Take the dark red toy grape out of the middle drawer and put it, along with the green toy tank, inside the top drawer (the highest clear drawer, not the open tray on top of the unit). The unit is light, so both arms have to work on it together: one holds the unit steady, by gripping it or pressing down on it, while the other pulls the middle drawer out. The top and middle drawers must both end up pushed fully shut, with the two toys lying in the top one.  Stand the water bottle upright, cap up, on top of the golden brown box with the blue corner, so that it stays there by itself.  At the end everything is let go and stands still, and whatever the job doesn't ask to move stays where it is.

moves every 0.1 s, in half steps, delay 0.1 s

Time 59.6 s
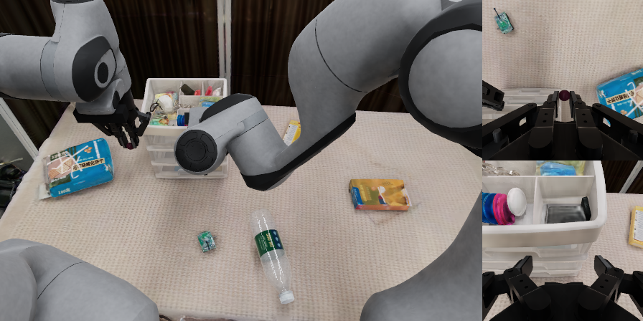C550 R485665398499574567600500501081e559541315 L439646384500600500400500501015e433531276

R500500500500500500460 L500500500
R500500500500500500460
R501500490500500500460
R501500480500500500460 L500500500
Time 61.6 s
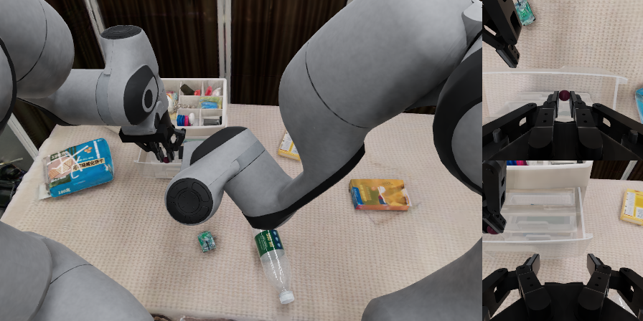C550 R485664374500574567600500501064e556535299 L457661386506600500400506502015e440530292

L500506500
L500506500
L498506500
L498506500
L498506500
L498506500
L500506500
L500506500
L498506500
L498506500
L498506500
R500500500500500500514 L498506500500500500519
R500500500500500500511 L498506500500500500519
R500500500500500500511 L500492500500500500519
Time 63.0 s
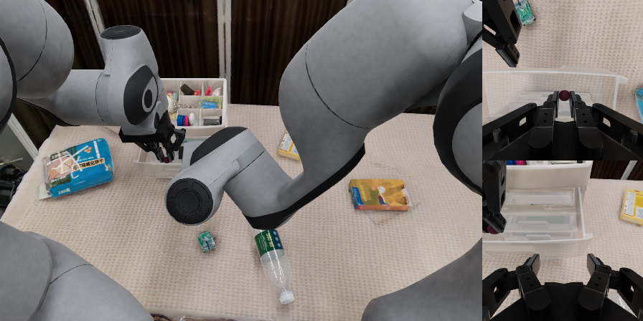C550 R484665373499574567600500501067e556535299 L457662386507600500400507502019e440530291

R502498504500502500506 L502476500500500500511
R504498492 L500444500
R501498476 L498424498
R499506452490494499500 L469426490498494496500
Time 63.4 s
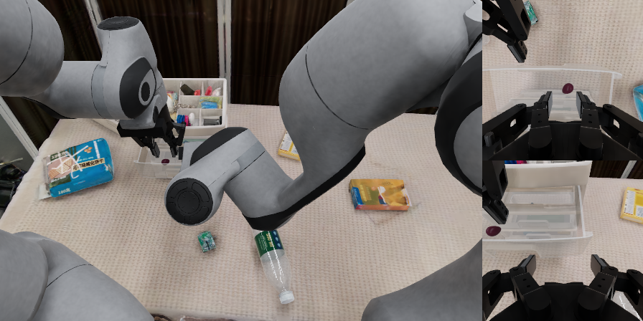C550 R484664371500575566600500501076e556534298 L457653387507600500400507502034e437530286

R498514440482490495500 L443442479496490492500
R498532440461482492500 L408470469493486488500
R497540444451476489500 L402482466493484486500
R498528470464484494500 L443492479496492492500
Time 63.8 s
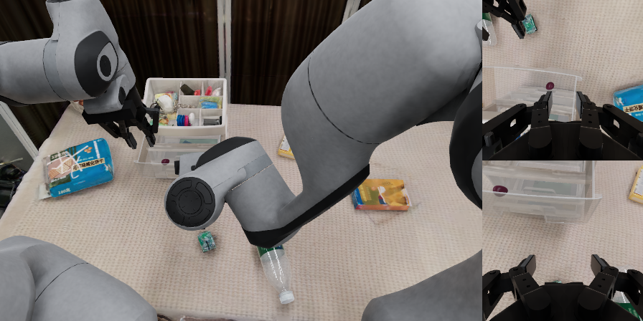C550 R483670358496589546599497515076e556534295 L441645382515599497401515491034e431531276

R500528472467486492500 L451502477495492490500
R494522470476488495500 L477504485496492494500
R496530462466486494500 L440506473495488490500
R499520478476488495500 L465500482498492494500
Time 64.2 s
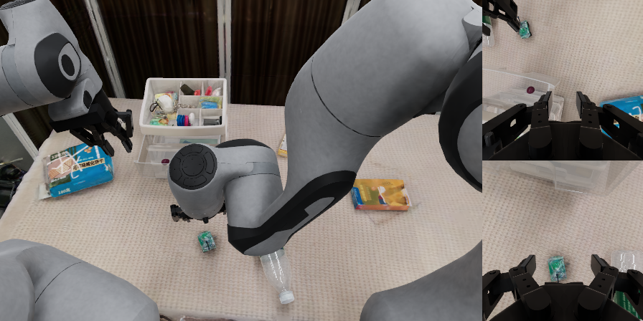C550 R483675353496595529597496523076e557535300 L433646378520598496403519485034e429532273

R496528466468486494500 L458518468495490490500
R494530462463480492500 L456532461495484486500
R494528464466484494500 L447542453493484484500
R495514486480492497500 L454534463497488486500
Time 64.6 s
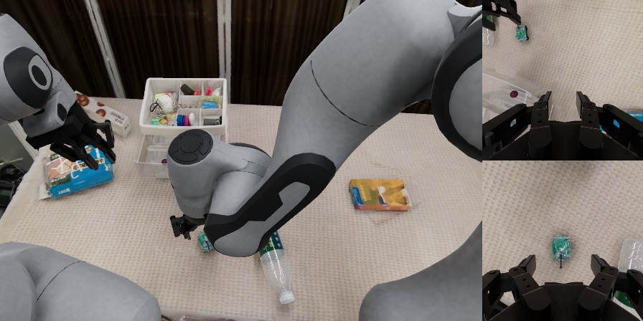C550 R482681345499600503593500537076e560538309 L422652370530595495408528473034e428533272

R500504494494498496500 L479520481498492492500
R497502490 L487514489498496496500
L494506496
hold
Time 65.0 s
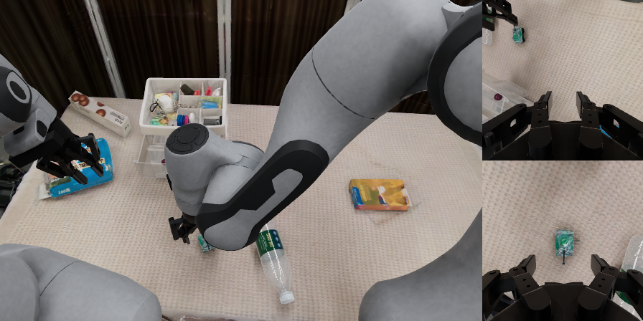C550 R482681344500600501593500538076e561540313 L418655367534594495410531469034e427533273

hold
hold
hold
hold
hold
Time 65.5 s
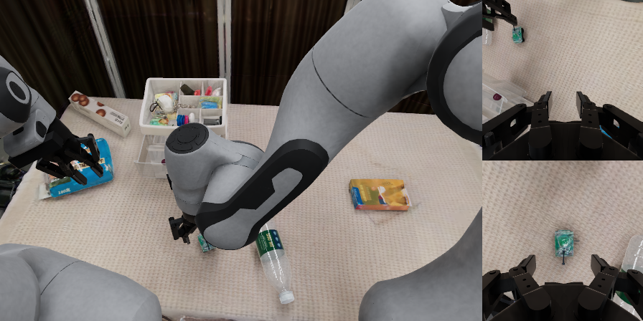C550 R482682344500600500593500537076e561540314 L418655367534594495410531469034e427533273

hold
R502510498
R502522498
R504542498
R504552500
R502552500
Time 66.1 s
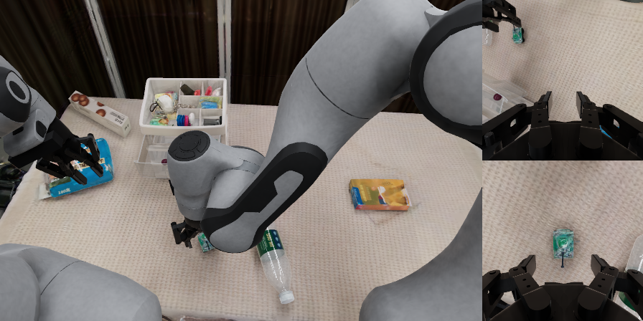C550 R484689343501600500593499538076e559543318 L418655367534594495410531469034e427533273

R496544502
R496530504
R498522502
R498508502
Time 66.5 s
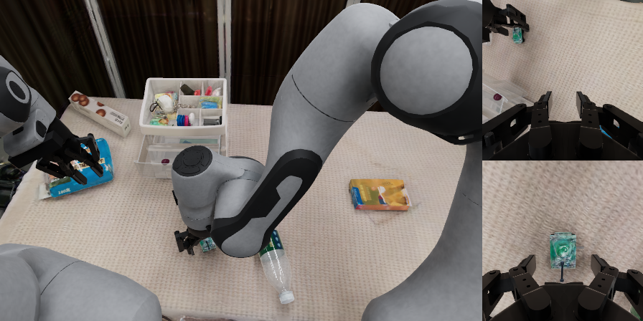C550 R484696343501600500593499537076e556548324 L418655367534594495410531469034e427533273

hold
hold
hold
hold
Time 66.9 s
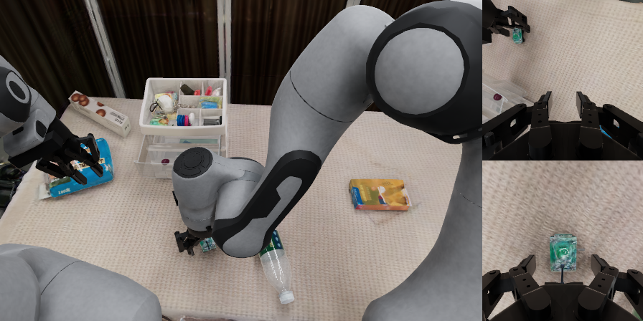C550 R483697344501600500593499537076e556548324 L418655367534594495410531469034e427533273

hold
R500500500500500502460
R500500500500500502460
R502500500500500500460
R502498500500500500460
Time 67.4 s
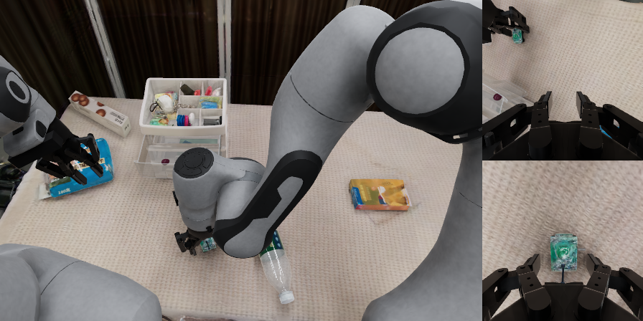C550 R483697343500600500593500537055e556548324 L418655367534594495410531469034e427533273

R500500500500500500460
R500500500500500500460
R500486500500500500462
R502472500500500500469
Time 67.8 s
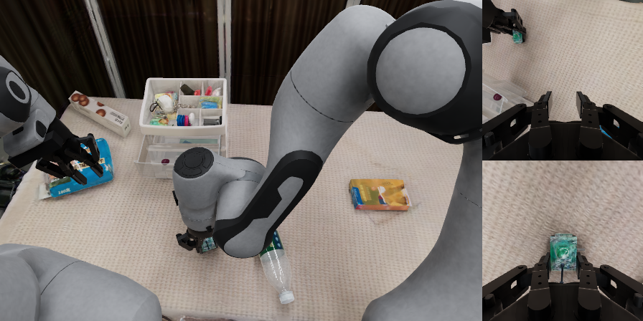C550 R483696344500600500593500537031e556547323 L418655367534594495410531469034e427533273

R500434502500502500469
R498408504500504500469
R493386512500508498490
R489380517498514498490
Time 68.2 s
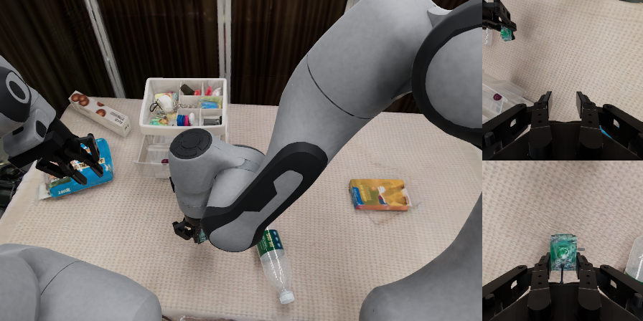C550 R482679345500600501594500534031e559539309 L418655367534594495410531469034e427533273

R485380519498514500490
R493426510498508500490
R500446508498506496490
R492452502498506502490
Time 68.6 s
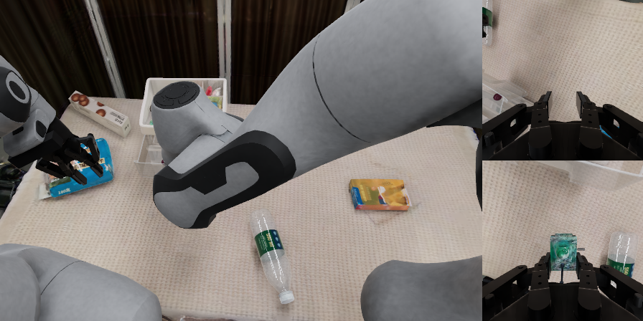C550 R481662348501600500597499526031e555532286 L418655367534594495410531469034e427533273

R482420537500512502490
R473408546500518502490e501500488
R483434585496520502490
R487462589496516500490
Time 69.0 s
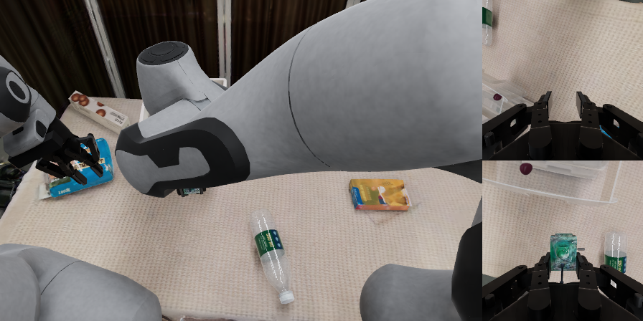C550 R478645359501600501599499514031e554533282 L418655367534594495410531469034e427533273

R486490561498510502490
R486496569500512500490
R483498587504514496490
R475518586500514498490
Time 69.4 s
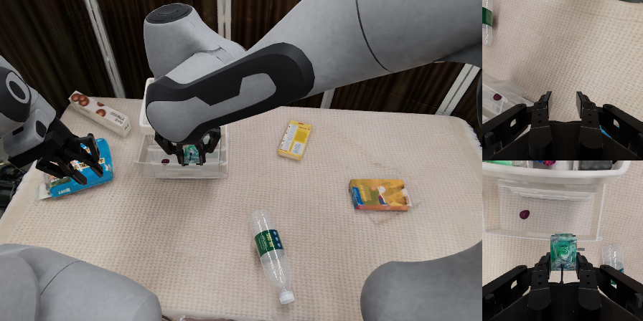C550 R474644374500600501600500504031e565537308 L418655367534594495410531469034e427533273

R489544581498512500490
R494558540
R488558509
R494554496
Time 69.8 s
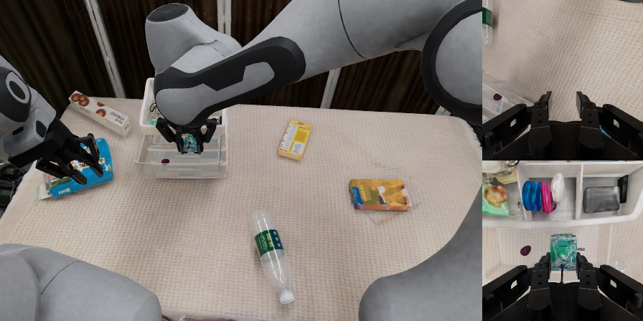C550 R473655384501600500600499499031e564545323 L418655367534594495410531469034e427533273

R500548504
R498532506
R496520502
R496508500
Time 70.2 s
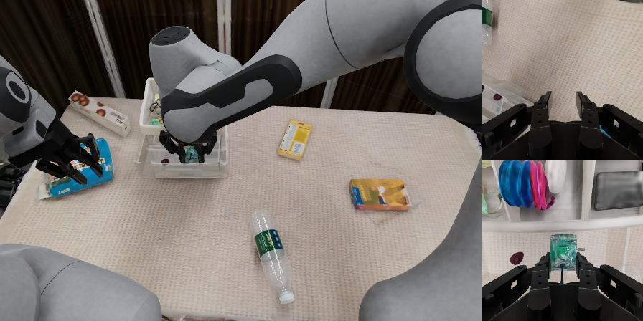C550 R473662385500600500600500499031e564548326 L418655367534594495410531469034e427533273

R498504502
hold
hold
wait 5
R498500500500500500540
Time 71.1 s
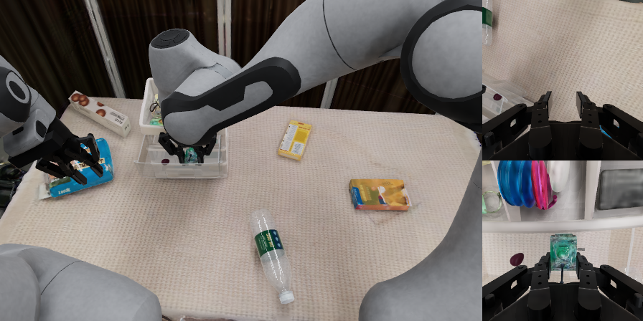C550 R473663385500600500600500499031e563548326 L418655367534594495410531469034e427533273

R500500500500500500540
R500486500500500500540
R500472500500500500540 L500498498
R502440498498500500537 L514500497
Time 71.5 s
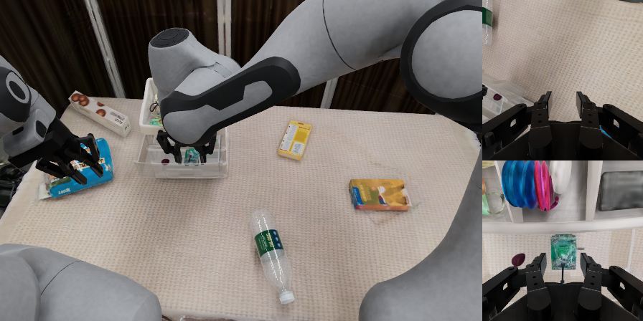C550 R473662385500600500600500499051e563548325 L418655367534594495410531469034e427533273

R504420496498500500529 L528500496
R545430487500496500521 L562502494
R587454477500492500513 L582504495
R624488465498492500500 L600506494
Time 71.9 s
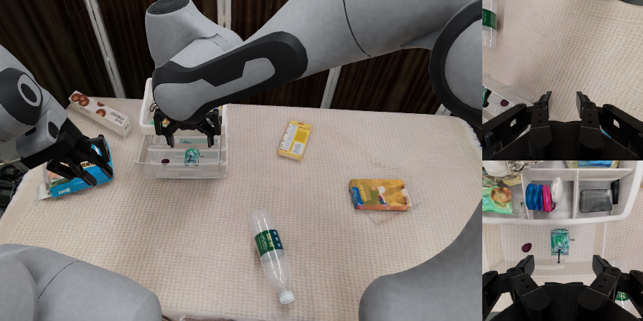C550 R481647384500600500600500501085e563540311 L429655366534594494410531469034e427533270

R626498461498490502500 L600506494
R601510448500488500500 L584504501
R566514458502492498500 L542500504
R563520444502490500500 L533500510
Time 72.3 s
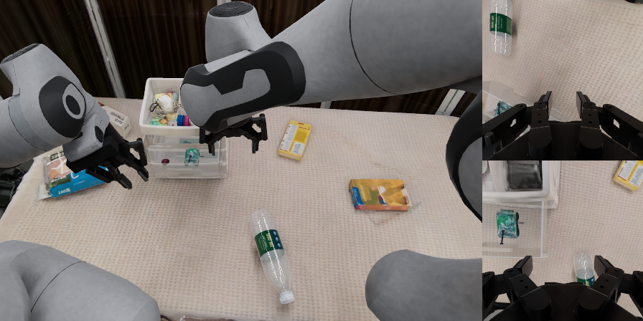C550 R501648376501600500600499509085e555532284 L446656365534594494410531469034e427533269

R568542426498488504500 L521502525504498500500
R575562409500486502500 L519506543510500499500
R544566401504486500500 L500512560526500500500
R536562400502486500500e510506431 L498514564540500500500
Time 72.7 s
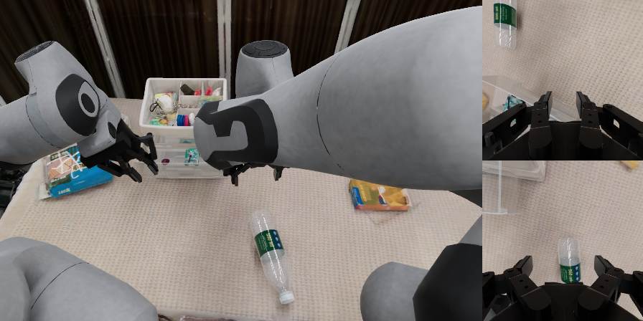C550 R513657361500600499598500518085e548533267 L449657372534594500410532471034e427533272

R539560410500486502500e519504449 L504518564546498497500
R539560414500488502500 L506520560544498497500
R532548430502490502500 L504516560536500498500
R525536440502492500500 L503514554530500500500
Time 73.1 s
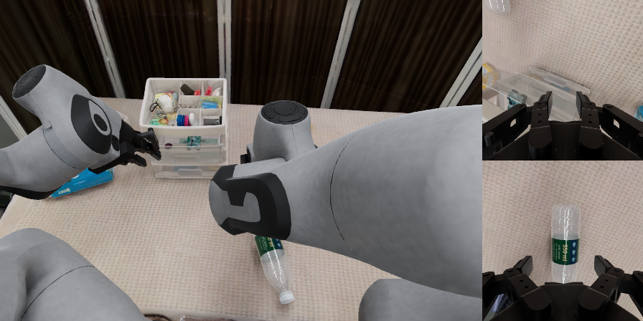C550 R521671340500600499596500529085e551534256 L448660387534588532410541484034e422534279

R514522465 L503508544518500499500
R511514479502498500500 L502502532508500498500e462516528
R506506494 L501498524e473512516
R506504496 L501498520
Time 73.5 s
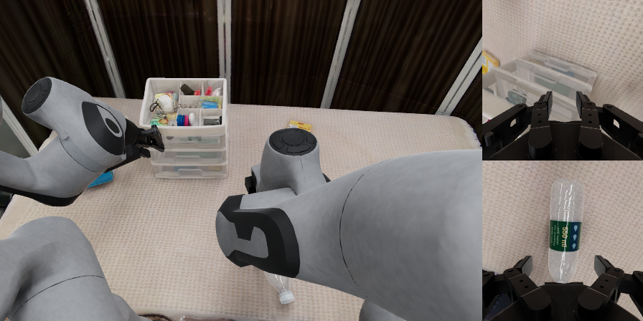C550 R522674334500600500595500531085e553535253 L448661394534585539410542487034e416536287

R504500500 L505502510
L504500506
hold
hold
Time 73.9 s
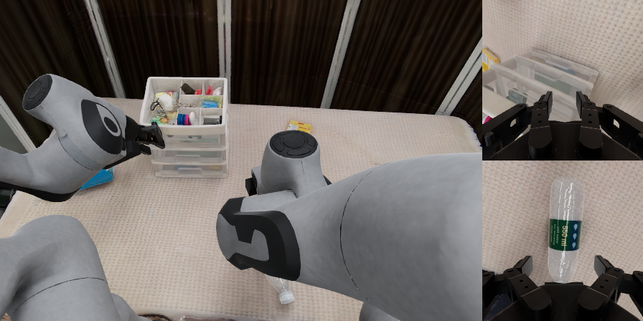C550 R522674334500600500595500531085e553535253 L449661395535585539410542488034e414536288

hold
hold
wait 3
R502514500500504500500 L496492494496500500500
R502530498500506500500 L493486486492500500500
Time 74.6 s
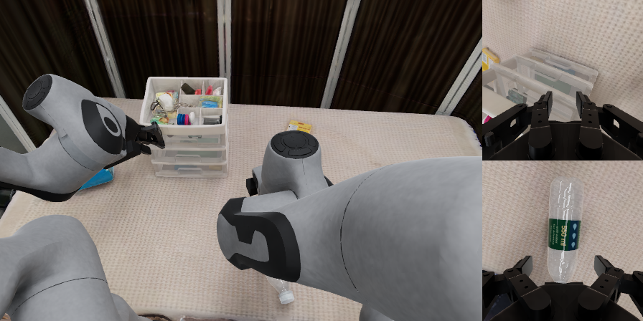C550 R523675334500600500595500530085e552534256 L449661395535585539410543487034e416536286

R500554498500508500500 L482474467480500501500
R500566500500510502500 L475468453474500502500
R500564502 L473464453474502502500
R498556504 L478466459476500501500
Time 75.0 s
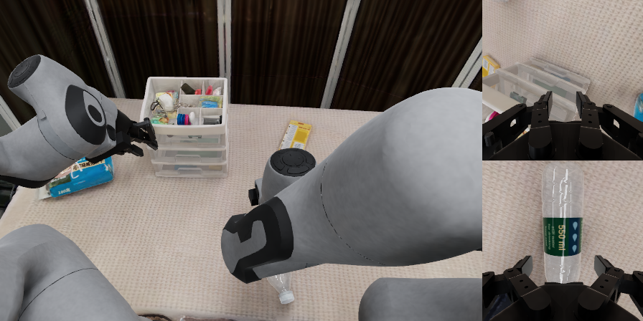C550 R523685333500600500597500525085e552532271 L445656389535590527410540481034e421534278

R498532500 L488480469482500501500
R492524500e572506608 L493492484492502502500e499502486
R488524499e571516612 L497496490496500500500
R494520500e549514583 L499500490
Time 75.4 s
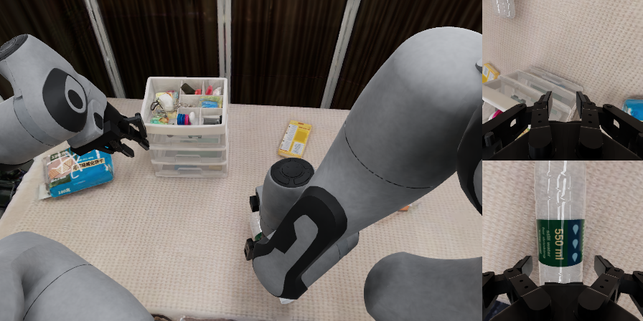C550 R523691334500600500597500525085e559532292 L443651384534592519410538477034e422534272

R502520498e530514562 L498500492
R508518494e516510541 L498502494
R502508498 L500502494
R494500502 L500502494
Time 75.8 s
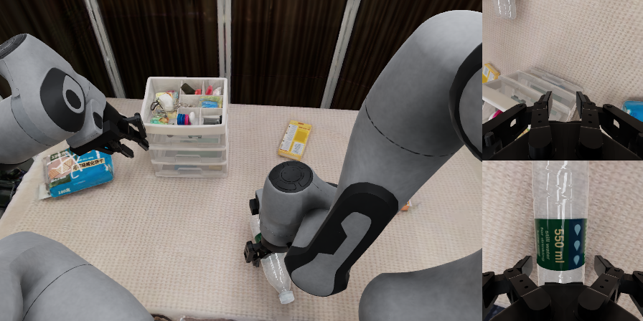C550 R524693334500600500597500524085e564534300 L443651384534592518410538477034e422535271

R496498500
hold
hold
hold
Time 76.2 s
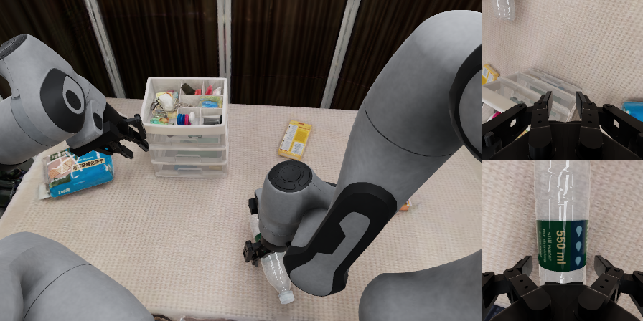C550 R523693334500600500597500525085e564534300 L442651383534592518410538477034e422535271

hold
R498502500500500500460
R498502500500500500460
R498500500498500500460
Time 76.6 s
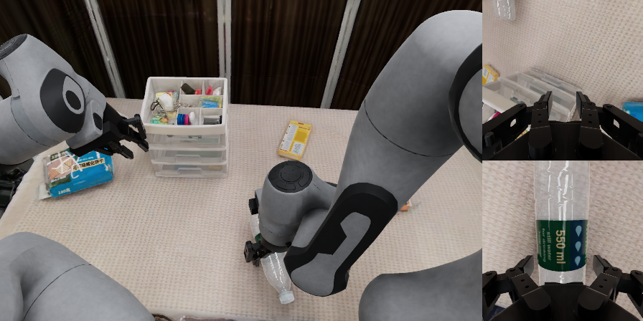C550 R523693334500600500597500525072e564534300 L443651383534592518410538477034e422535271

R498500500498500500460
R502486500500500500460
R502472500500500500460
R506436500502498498460e422482296
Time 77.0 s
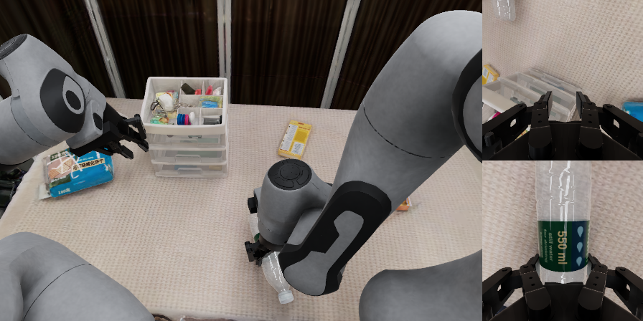C550 R523692334499600500597501524058e561533294 L443651383534592518410538477034e422535271

R506406494500498498460e434496237
R504370494494504506490e467512209
R498340496489508517490e497528208
R509350512470522536490e515520315
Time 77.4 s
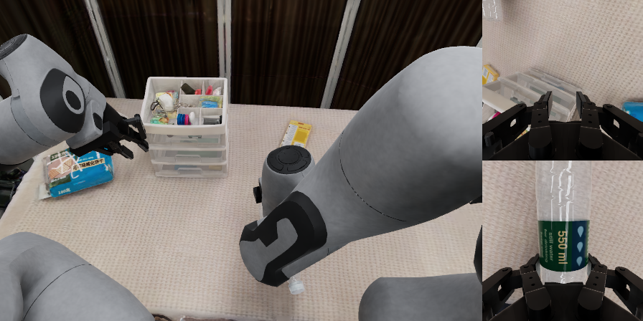C550 R530679337507600499598493520057e555531273 L443651383534592518410538477034e422535271

R526384527453532547490e523502457
R569444552446538543490
R590488565448538533490
R567488554454534529490
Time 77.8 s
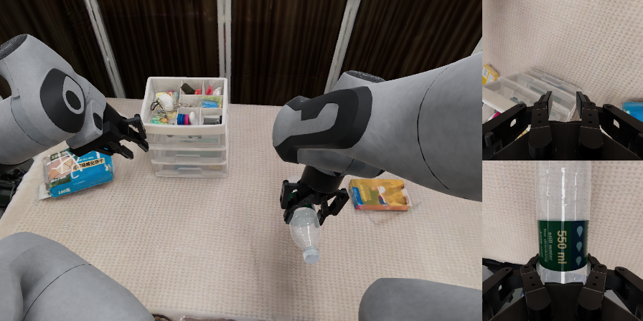C550 R542664345472591468596525488057e561532269 L443651383534592518410538477034e422535271

R559472553455534527490
R567472554454534529490
R571478556452536531490
R570478560454536531490
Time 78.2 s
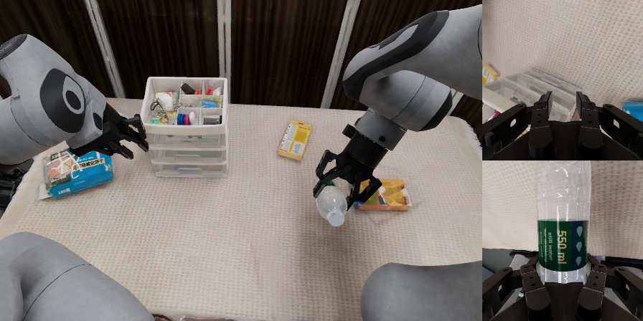C550 R556659355444568452581533452057e577534298 L443651383534592518410538477034e422535271

R568472560456534529490
R568470560454536529490
R568472562456538531490
R570472564456538533490
